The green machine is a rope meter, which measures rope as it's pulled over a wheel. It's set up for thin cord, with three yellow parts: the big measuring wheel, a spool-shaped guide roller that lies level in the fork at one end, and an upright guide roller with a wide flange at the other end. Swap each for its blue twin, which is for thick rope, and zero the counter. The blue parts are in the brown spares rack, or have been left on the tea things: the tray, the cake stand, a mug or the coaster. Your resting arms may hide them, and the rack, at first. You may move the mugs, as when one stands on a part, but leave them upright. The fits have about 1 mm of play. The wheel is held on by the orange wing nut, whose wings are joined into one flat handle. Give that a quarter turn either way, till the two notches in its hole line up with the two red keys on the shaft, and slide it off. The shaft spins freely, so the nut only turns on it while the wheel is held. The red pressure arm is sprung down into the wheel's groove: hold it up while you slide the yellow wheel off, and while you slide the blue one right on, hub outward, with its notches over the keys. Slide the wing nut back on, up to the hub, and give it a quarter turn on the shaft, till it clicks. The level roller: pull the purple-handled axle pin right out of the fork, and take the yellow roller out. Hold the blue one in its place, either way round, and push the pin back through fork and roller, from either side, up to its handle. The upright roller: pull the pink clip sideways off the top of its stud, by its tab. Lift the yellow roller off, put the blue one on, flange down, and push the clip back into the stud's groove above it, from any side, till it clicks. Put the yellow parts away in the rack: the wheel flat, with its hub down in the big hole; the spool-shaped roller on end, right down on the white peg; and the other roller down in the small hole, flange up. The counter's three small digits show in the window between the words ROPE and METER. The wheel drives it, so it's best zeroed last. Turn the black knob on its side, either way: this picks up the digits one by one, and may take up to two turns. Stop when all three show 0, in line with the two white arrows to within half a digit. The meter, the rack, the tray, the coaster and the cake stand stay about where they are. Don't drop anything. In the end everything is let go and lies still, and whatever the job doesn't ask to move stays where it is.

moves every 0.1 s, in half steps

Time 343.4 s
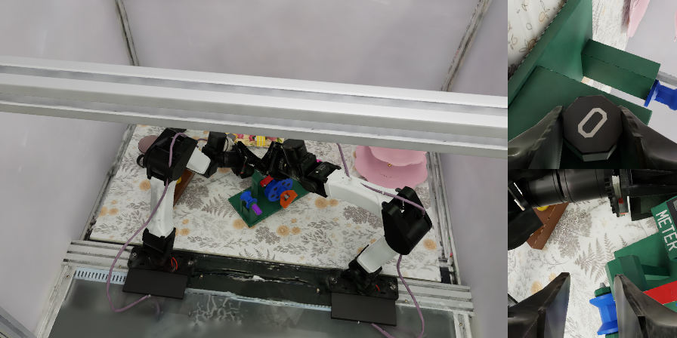C552 R501765462446544572578558523031 L505801490586539533533408523035

L502470503530508459490
L501476502528508463490
L498482501525506466490
L498486501523506469490
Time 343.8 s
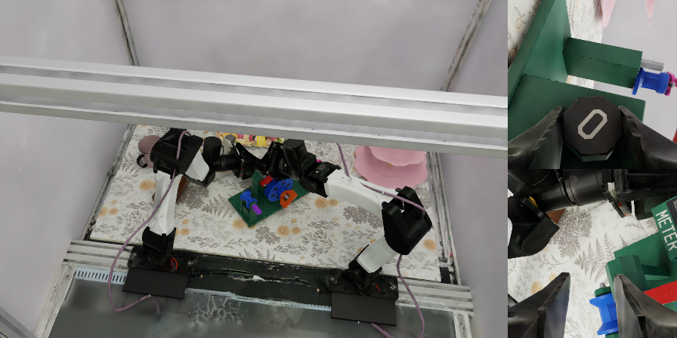C552 R501765462446544572578558523031 L505800490592522532519403513034

L497488500522504472490
L496492498517504479490
L496496498511502485490
L496498498508500490490
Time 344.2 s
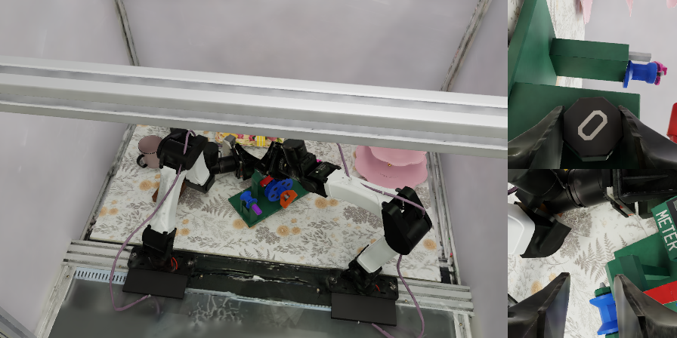C552 R501765462446544572578558523031 L505800490594511532509401507034

L496498498505500494490
L496500498
L496500498
L496500498
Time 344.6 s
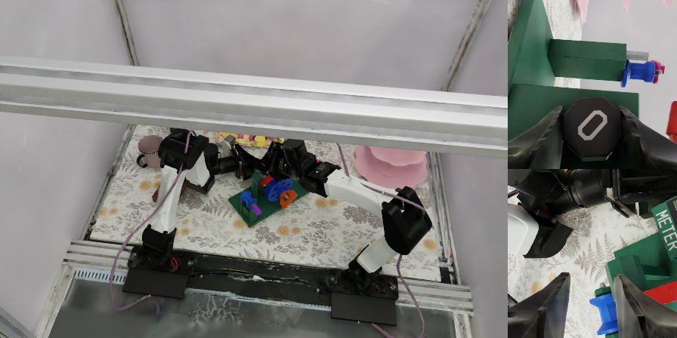C552 R501765462446544572578558523031 L505800490594509532507400506034

hold
hold
hold
hold
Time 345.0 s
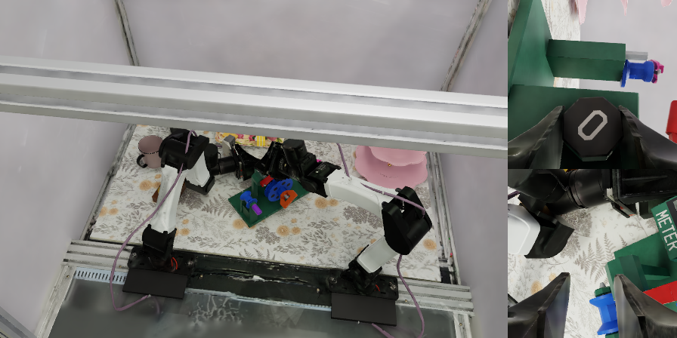C552 R501765462446544572578558523031 L505800490594508532507400505034

hold
L497500500501500502529
L499500498501500502529
L499500498501500502524
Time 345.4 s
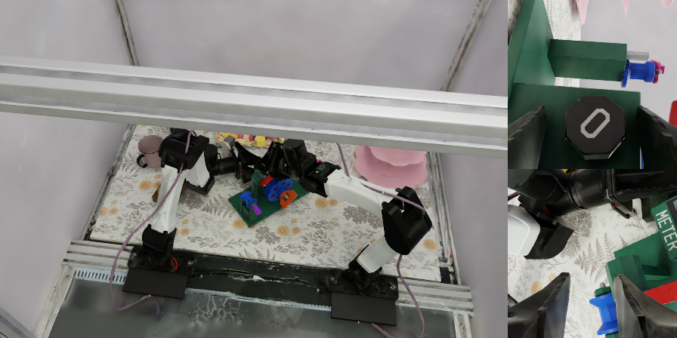C552 R501765462446544572578558523031 L505800490594508533507400506061

hold
hold
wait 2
L502508499496500508500
L502518496489500515500
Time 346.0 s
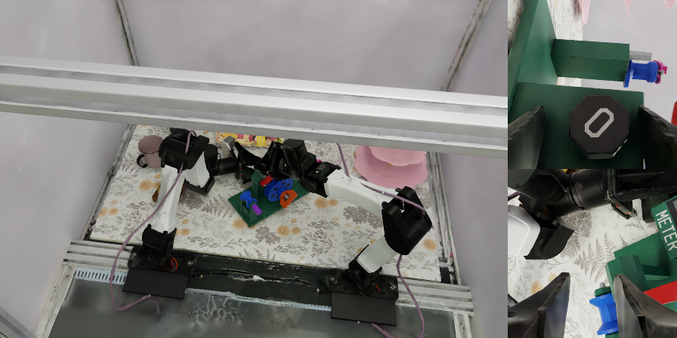C552 R501765462446544572578558523031 L505802490594510533508401507062

L499520496482498523500
L498516494479496529500
L498510494477494533500
L497514492476494539500
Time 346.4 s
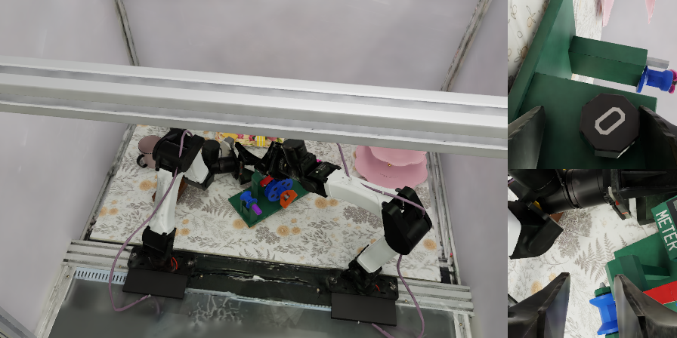C552 R501765462446544572578558523031 L504803489591524533520403516062

L497518492474494540500
L497518492474494543500
L501514494476494542500
L498512494476494542500
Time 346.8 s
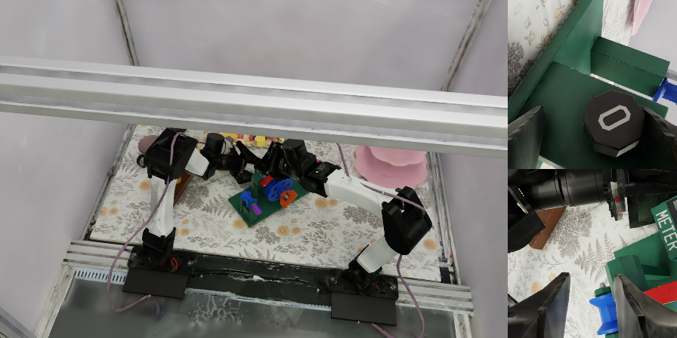C552 R501765462446544572578558523031 L503804489584543532536411527062

L497510492474494543500
L496508491474496543500
L497504492476496542500
L498498494479498539500
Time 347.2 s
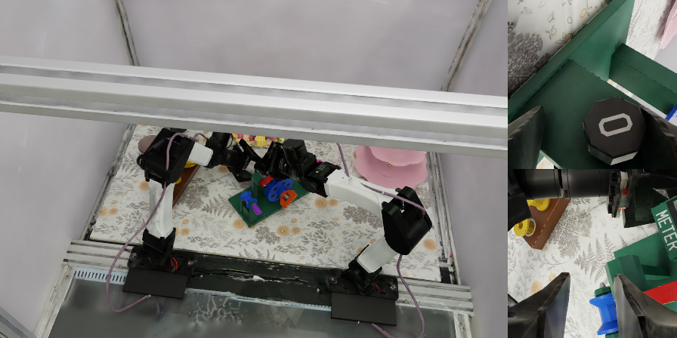C552 R501765462446544572578558523031 L503805489574561527551422537062

L499494496482498537500
L499488496484498533500
L502486499490498527500
L503488500494500519500
